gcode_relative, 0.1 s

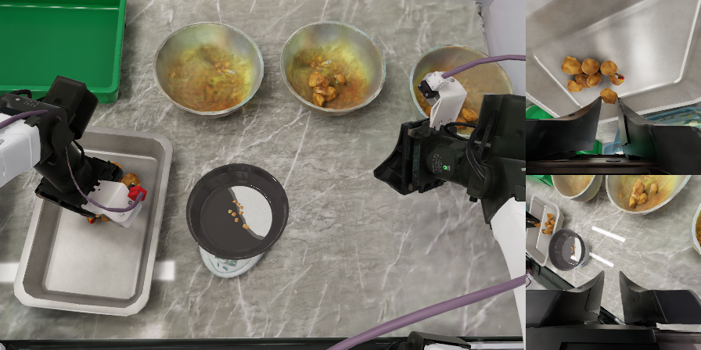R 294 -260 164, 54 49 -68, 39 -87 -31, 29. L 280 221 49, -12 -19 -97, -90 44 3, 31. Camera 3 -10 848, 37 -8 -93, -2 -100 8

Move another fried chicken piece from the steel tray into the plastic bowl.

T1 G91 G1 X0.0 Y0.0 Z0.0 A0.0 B0.0 C0.0 S30.5
T2 G91 G1 X0.5 Y0.0 Z0.0 A0.0 B0.0 C0.0 S28.8
